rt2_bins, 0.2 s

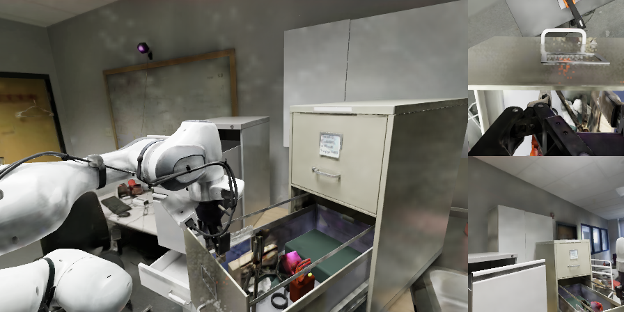R 227 -213 418, 5 -2 -100, 41 91 0, 56. Camera -171 -547 806, 81 53 -24, 54 -84 -4

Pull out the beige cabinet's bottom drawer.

0 138 122 139 123 121 127 89
